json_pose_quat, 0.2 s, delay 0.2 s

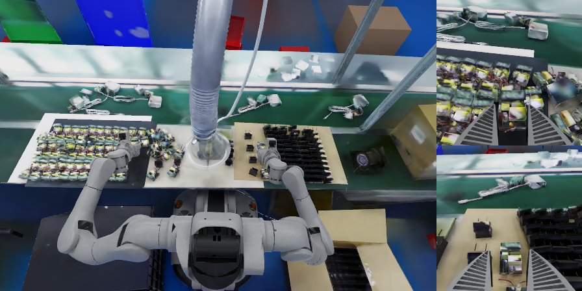R 560 -245 85, 77 0 -64, 0 -100 0, 54. L 557 442 84, 70 12 -70, 16 -99 0, 43. Camera -191 9 1245, 54 -1 -84, 1 -100 2
{"right": {"position": [0.560, -0.245, 0.085], "rotation": [0.001, -0.905, 0.000, -0.426], "gripper": 0.054}, "left": {"position": [0.557, 0.442, 0.084], "rotation": [0.032, -0.920, -0.074, -0.384], "gripper": 0.043}}

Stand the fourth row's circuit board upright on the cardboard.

{"right": {"position": [0.554, -0.241, 0.086], "rotation": [0.001, -0.902, -0.023, -0.432]}, "left": {"position": [0.550, 0.430, 0.087], "rotation": [0.028, -0.917, -0.049, -0.394], "gripper": 0.038}}
